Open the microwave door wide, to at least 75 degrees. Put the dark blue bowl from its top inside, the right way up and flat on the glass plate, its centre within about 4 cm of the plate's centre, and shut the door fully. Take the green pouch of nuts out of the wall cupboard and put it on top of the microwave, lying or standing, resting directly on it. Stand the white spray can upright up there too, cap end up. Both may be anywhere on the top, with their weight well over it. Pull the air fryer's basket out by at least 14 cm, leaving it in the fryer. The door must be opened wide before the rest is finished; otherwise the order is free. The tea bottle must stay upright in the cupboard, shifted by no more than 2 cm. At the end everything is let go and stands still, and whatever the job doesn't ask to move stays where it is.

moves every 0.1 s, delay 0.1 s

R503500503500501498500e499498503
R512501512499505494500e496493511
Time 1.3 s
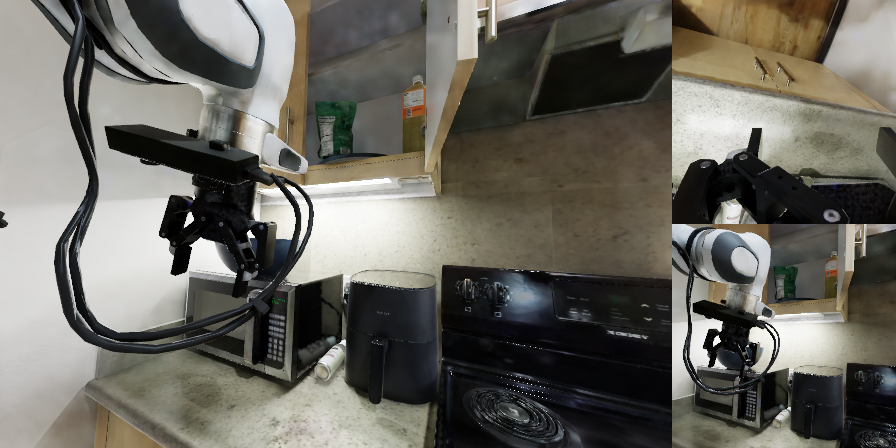C495 R456520331477595519405474514088e422453209

R524502526499511487500e493485523
R537503542498517479500e489477539
R544503558499520473500e487469556
R543503575501520471500e488465572
R534504591504518472500e492464584
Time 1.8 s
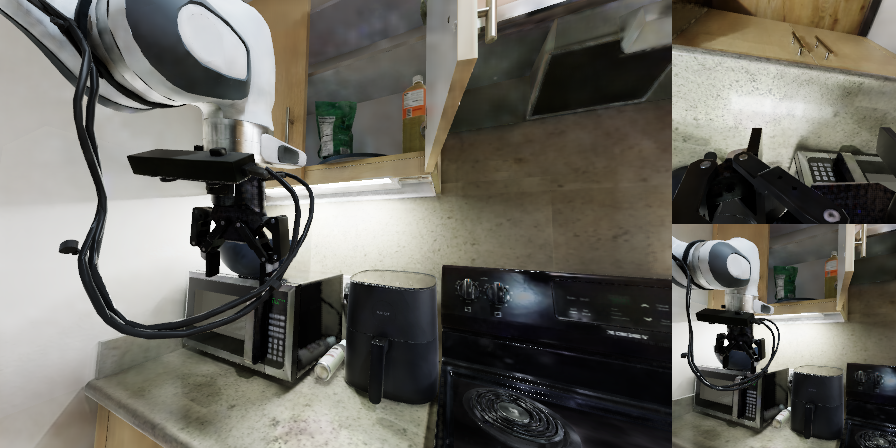C495 R464520343500597523404493529088e419449216

R518508604508514475500e498466592
R498514613511510481500e505471595
R477520616515505488500e512477593
R459523611517500495500e517484587
R447524601517497502500e520490578
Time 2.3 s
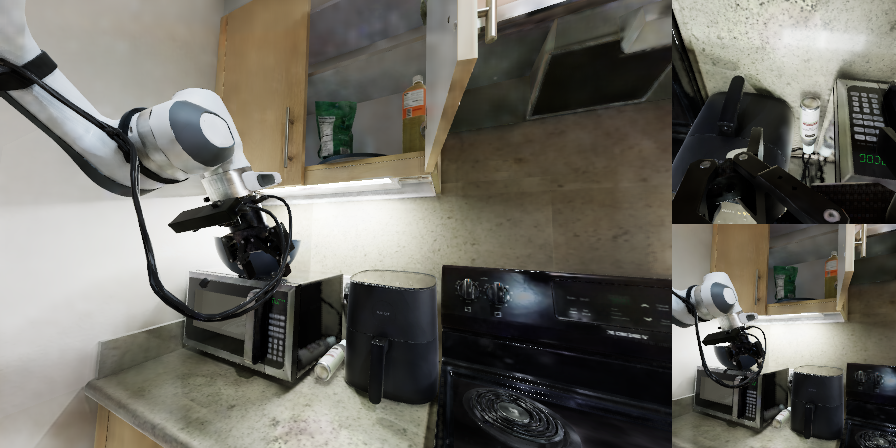C495 R464524379531588536411514542088e417440242

R443521585516496507500e521495566
R448515567513496508500e520498553
R464509547509498507500e516500538
R482503530506499505500e511500524
R495499518503500503500
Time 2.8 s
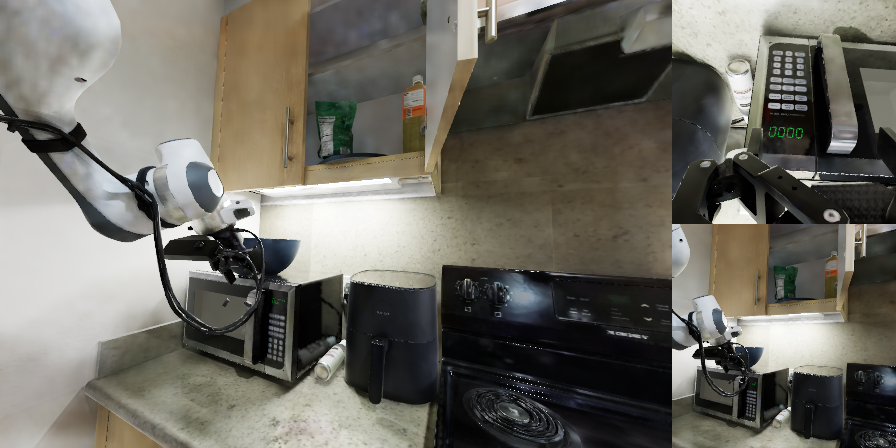C495 R444532404523583551408502539088e422438262

R501496512
R502496509
R501497508
R501498507
R501499506
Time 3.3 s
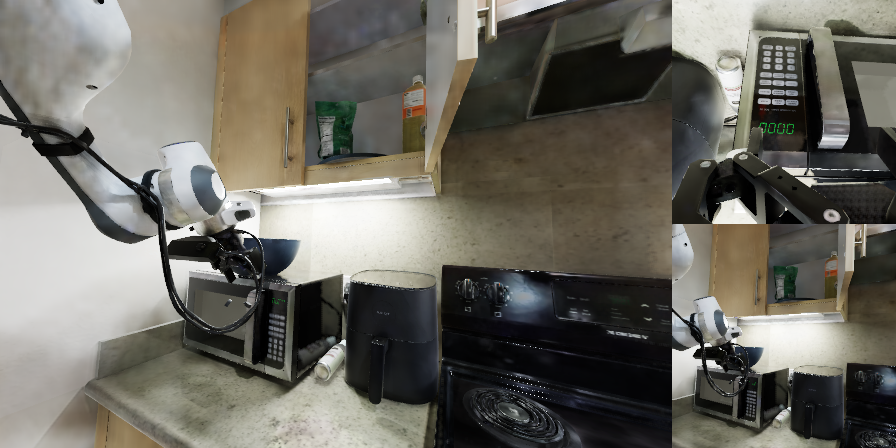C495 R443532406522582553408500539088e423438264

R500499504
R500500503
hold
hold
hold
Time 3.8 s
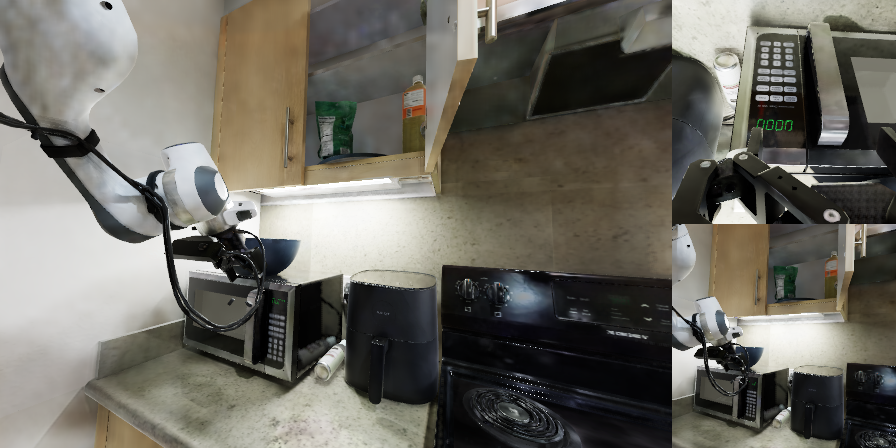C495 R443531408522582553408499539088e424438266

hold
hold
R497506512498502500467
R493512525496504501467
R491518535494506503470
R494525537494506504480
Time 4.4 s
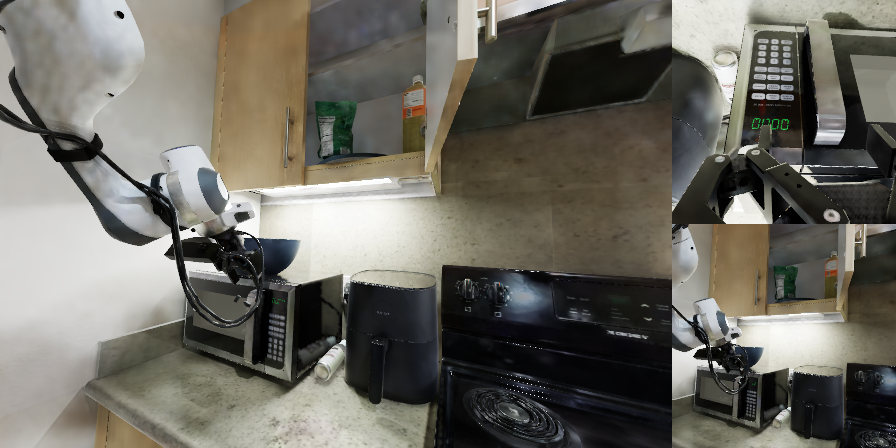C495 R442533410523582552409500541071e426438269

R499527535495505504489
R502528529496503503500
R503523521496502502500
R503519515496502501500
R503515510497502500500
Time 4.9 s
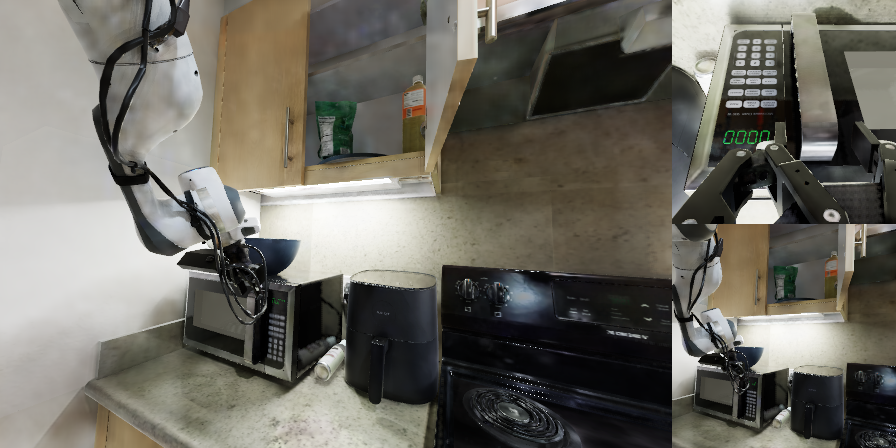C495 R441541421522585549410498544055e437441283

R503513507
R502512504
R503511503497501498500
R503511503497501498500
R503511503498500498500
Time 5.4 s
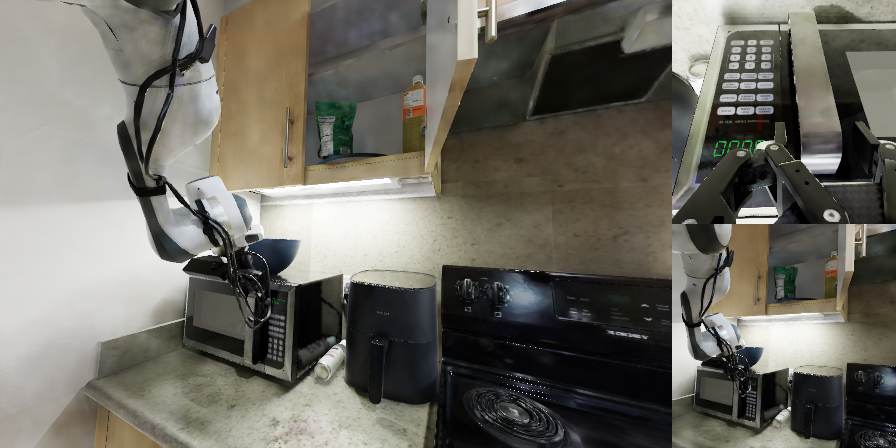C495 R442545424522585548411497545055e441443287

R503510503
R501508501
R500506501
R498503500
R498502499
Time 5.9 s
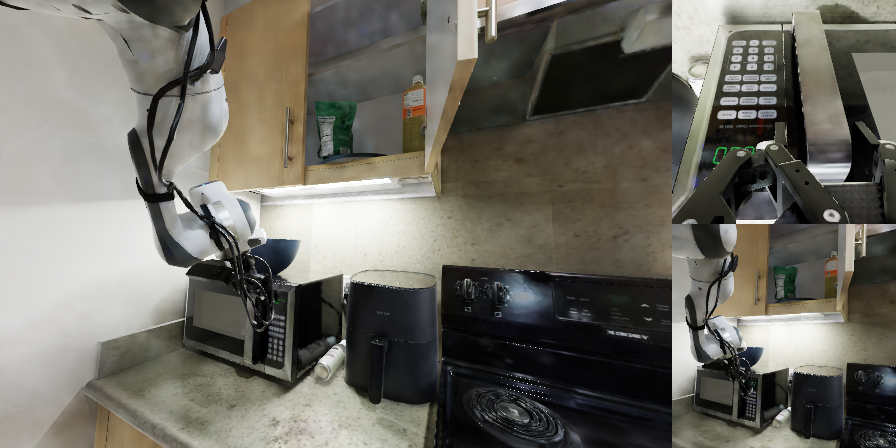C495 R443547425522585548411498545055e443444289

R498502499
R499502499
R499502499
R500501498
R501501499
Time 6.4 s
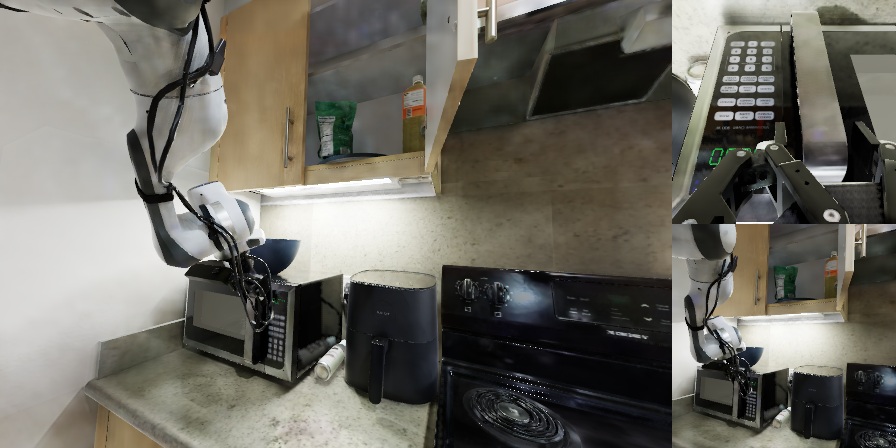C495 R442548425522585547411499545055e443444290

hold
hold
hold
hold
R500500500500500500460
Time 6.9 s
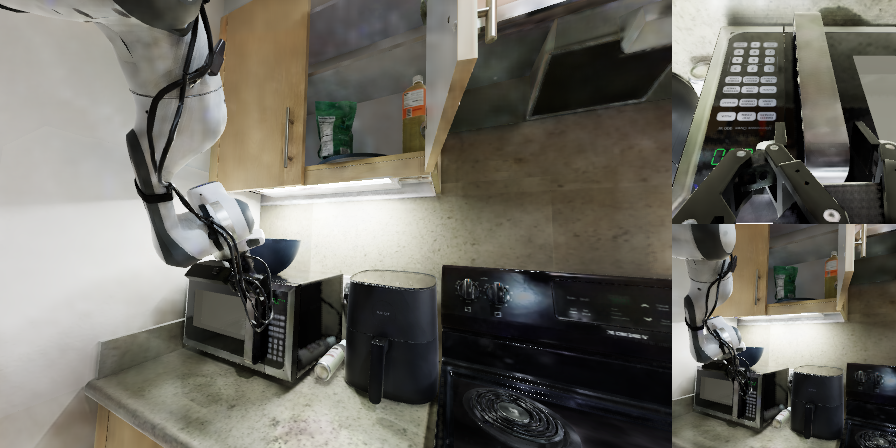C495 R443548425523585547411500545055e443444290

R500500500500500500460
R500500500500500500460
R500500500500500500460
R500500500500500500466
R500500499500500500469
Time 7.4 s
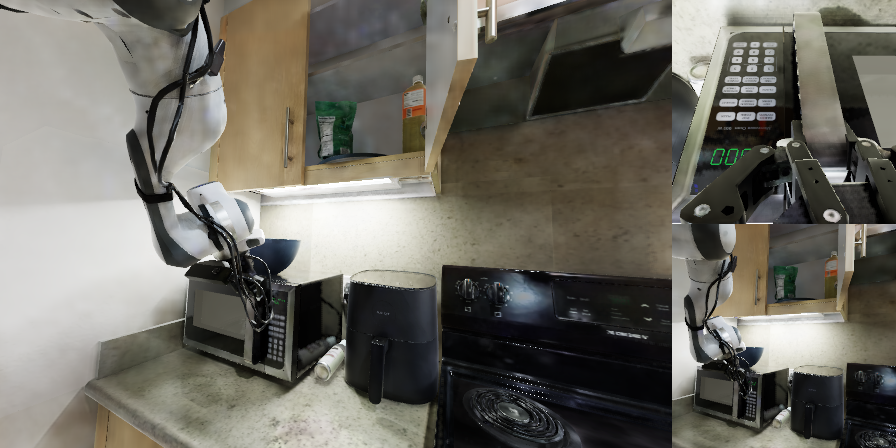C495 R443548425523585547411500545030e442444290

R500500499500500500469
R500500499500500500469
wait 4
R495500491500503500490
R490499483500506500490
R481499472500511500490
R473499461500515501490
R475499465500513501490
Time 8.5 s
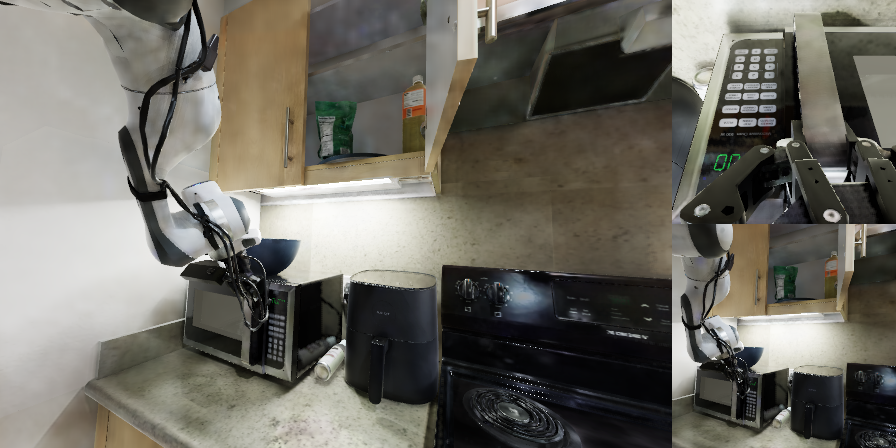C495 R440548421526586545414500551030e440443288

R471499464500514501490
R467499463500515501490
R467499464500515501490
R462499463501516502490
R460499464501516502490
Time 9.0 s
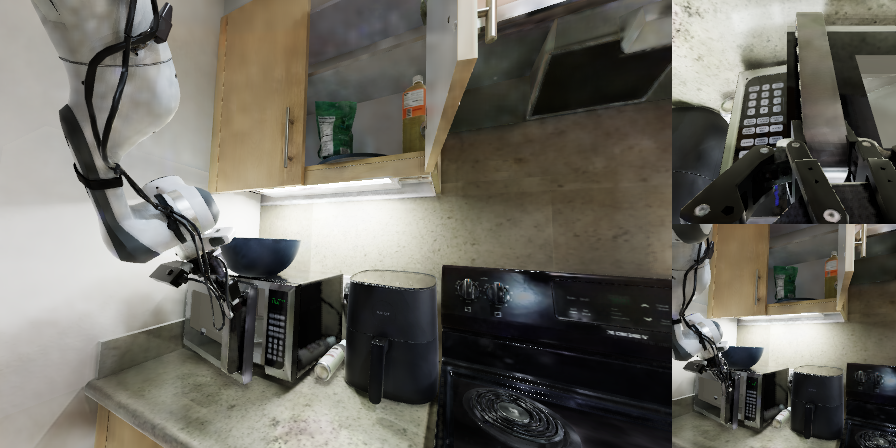C495 R432548411534585540423501564030e433441282

R461499466501515502490
R469499475501511502490
R473499480501509503490
R477499484500508503490
R478499485500507503490
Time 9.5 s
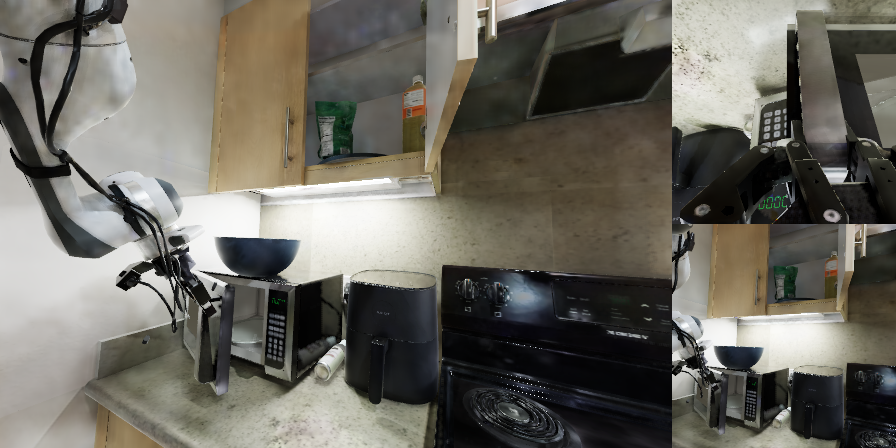C495 R421548400541585534434501575030e427439277

R479499486500507503490
R481499488500506503490
R484499490500505502490
R486499491500505502490
R486499491500504502490
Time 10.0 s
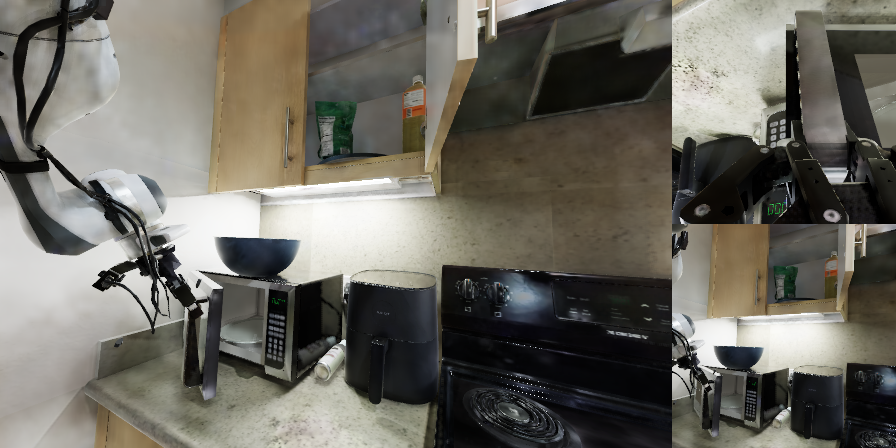C495 R416548397542585532439501579030e426439276

R486499491500504502490
R487499492500504502490
R490499493499503503490
R492499495499503503490
R494499496499502502490
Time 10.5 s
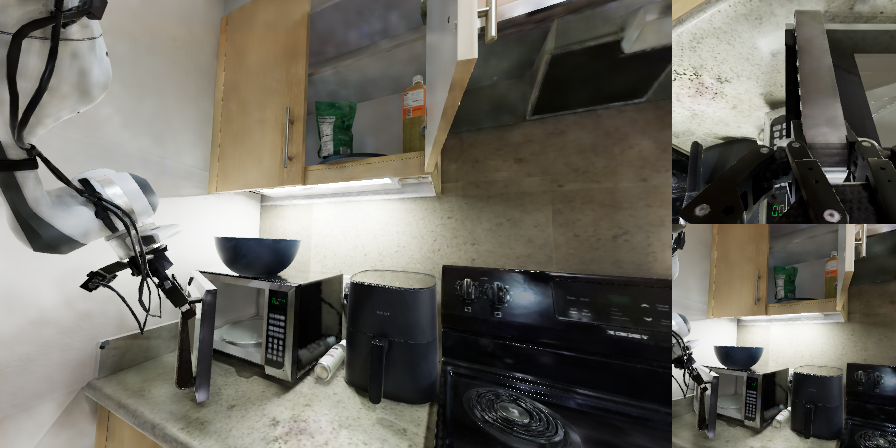C495 R414548396543585531441500581030e425439276

R494499496
R495499496
R496499497
R497499498
hold
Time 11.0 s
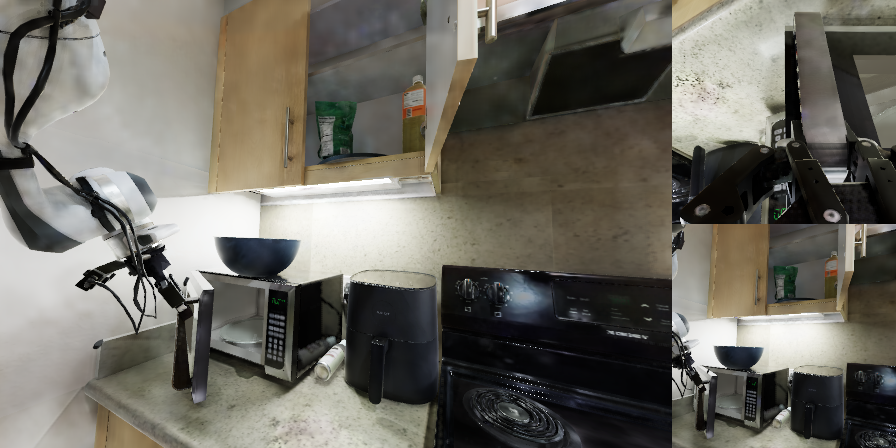C495 R412548395543585530443500582030e425439276

hold
hold
hold
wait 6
R501498500500500500519
R501497500500499500519
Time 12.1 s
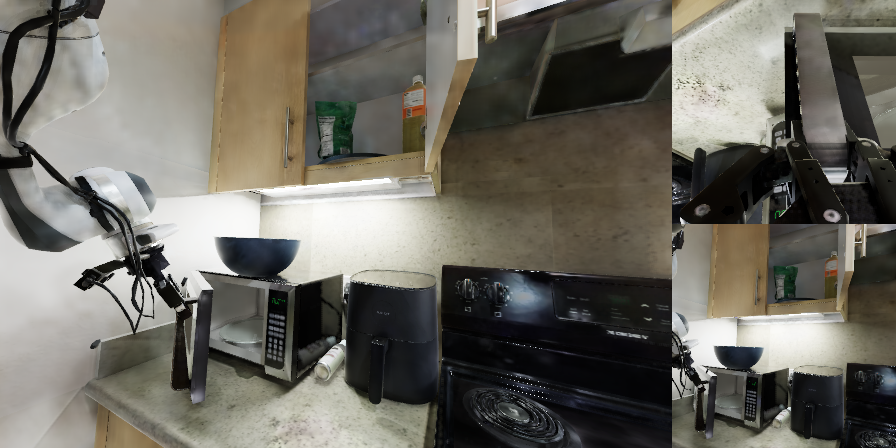C495 R412548395542586530443500582030e424439274

R496480496500499500519
R491463492500499500514
R497447496499493499505
R503436501498487498500
R517450512497484498500
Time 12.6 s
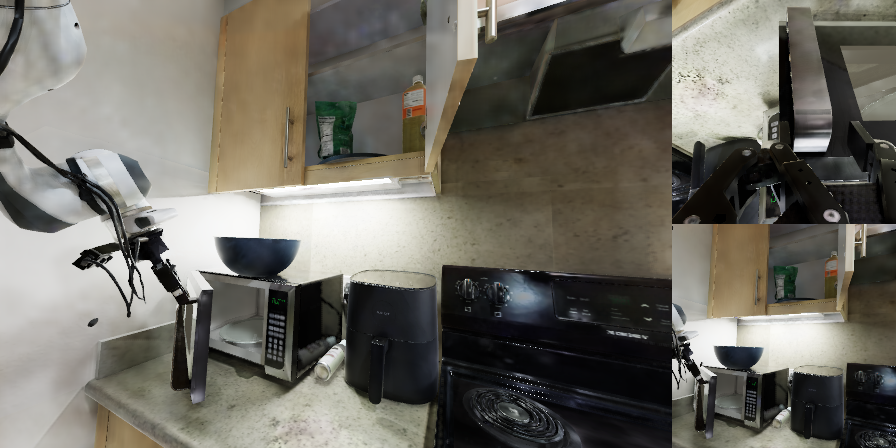C495 R410537395540586531441498581050e422438269

R529469520497482498500
R535488527496482499500
R535504533495481500500
R534511537495481501500
R533515540496481502500
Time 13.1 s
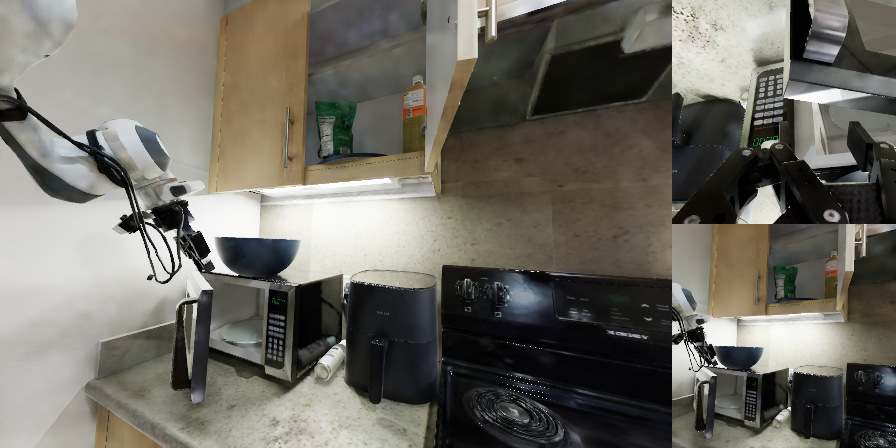C495 R420522401537586536426503567050e421438263

R523516533497485503500
R516528531497485503500
R511539529496483502500
R508545528496482502500
R499549518496478501500
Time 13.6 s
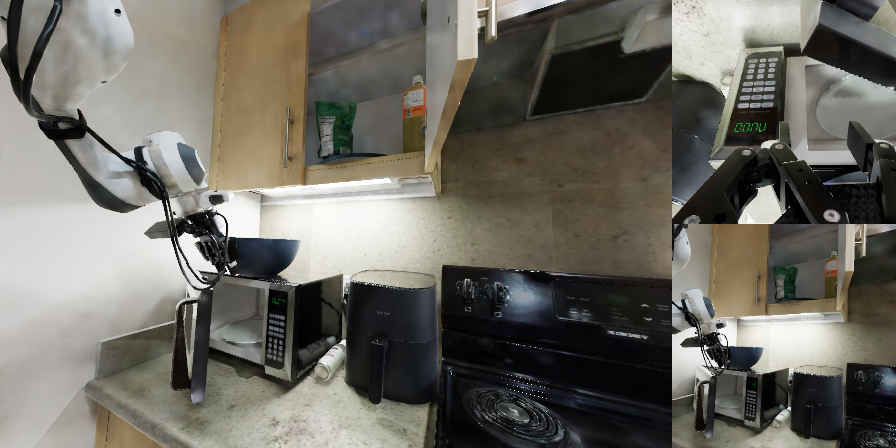C495 R429528411528588539414505551050e426438271

R490550508496475500500
R478539492497475500500
R470527478497476500500
R467516471497479500500
R463509467498480499500
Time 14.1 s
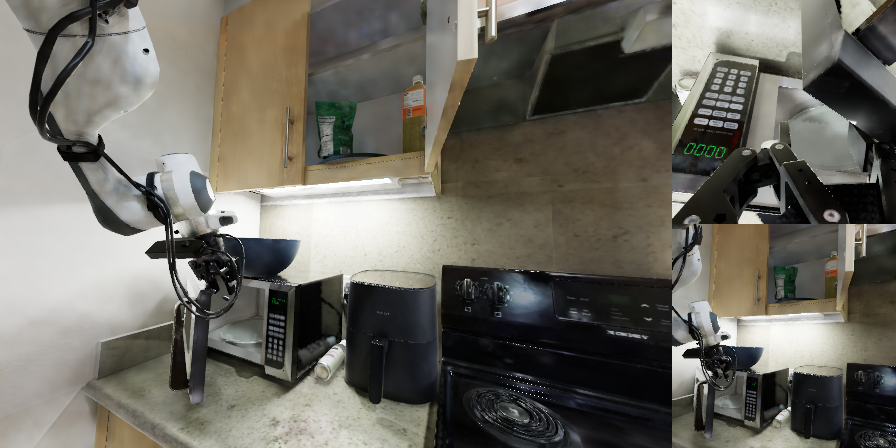C495 R423538411515590540403505525049e428439274

R460507464498480498500
R461507464498480498500
R460508467499481499500
R461508470499481499500
R461509473499482499500
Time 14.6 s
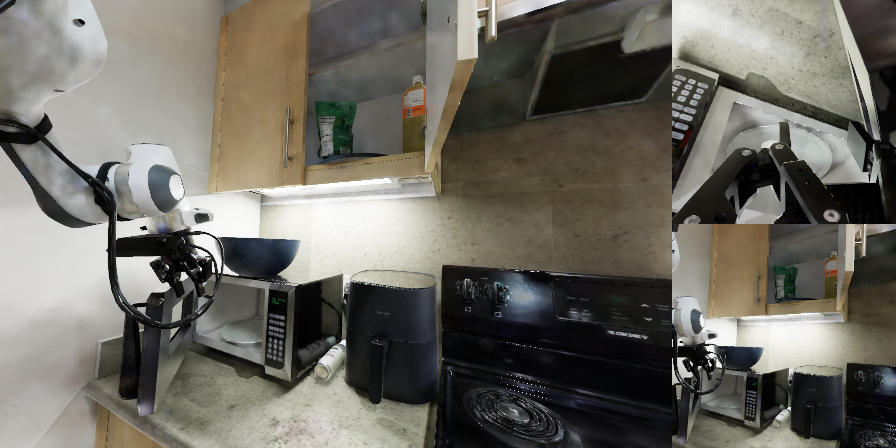C495 R407538401507592539400506504049e423438267

R473509481499487499500
R473509483499487499500
R470509484499486499500
R463510483498485499500
R470510486498488500500
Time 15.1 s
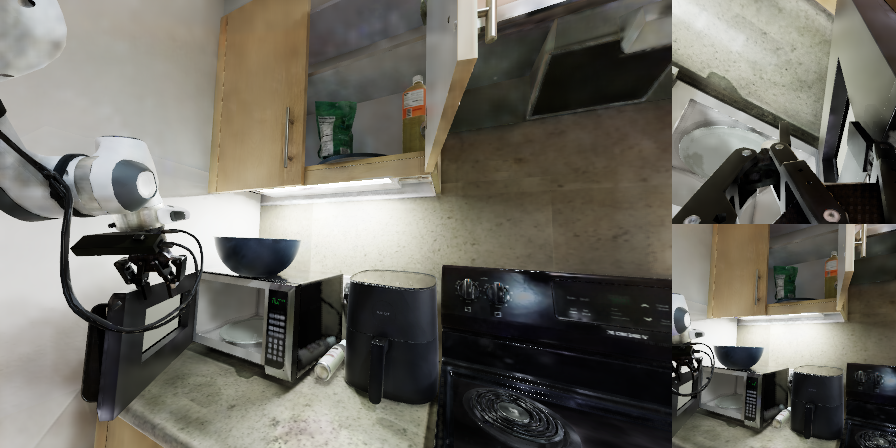C495 R393538395500592539401506486049e421438262

R468510487498487500500
R465510489497486499500
R460510489497484499500
R467510492497487499500
R463510496496486500500
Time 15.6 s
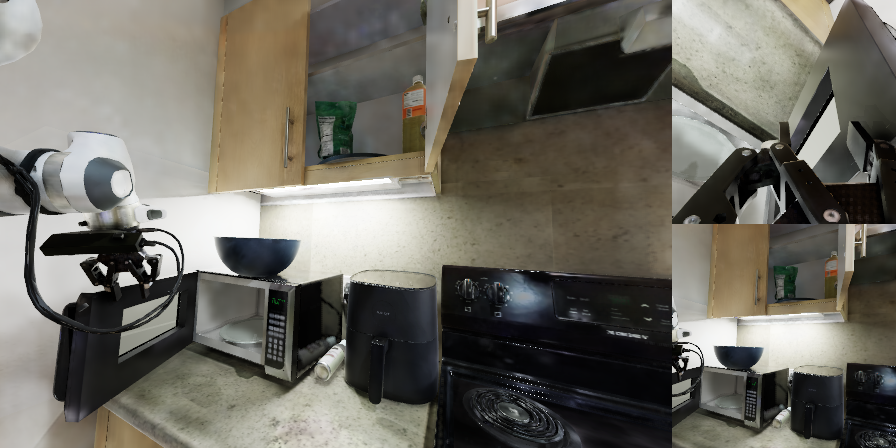C495 R380538390494593537405507469049e421438262

R460510499495485500500
R459511501495485500500
R454512503494484501500
R452512505494483501500
R450512507494482501500
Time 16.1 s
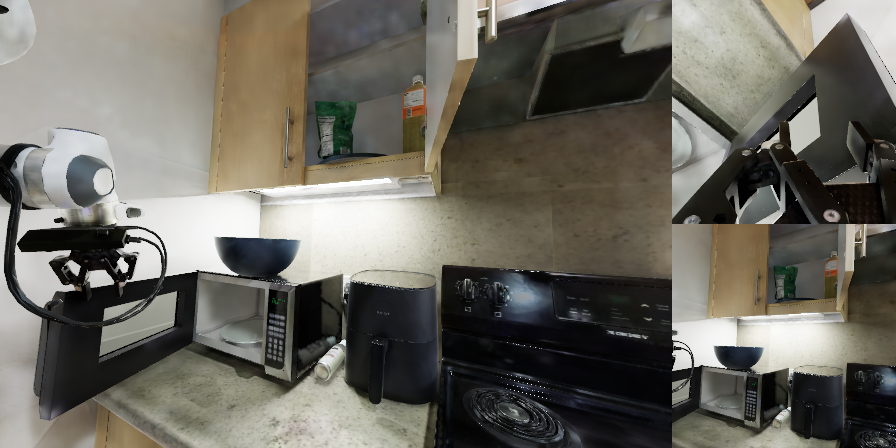C495 R365537388489594534412506453049e421438265

R449512509495481500500
R463510509496486500500
R478509509497491500500
R497493509499493498500
R510478508500493496500
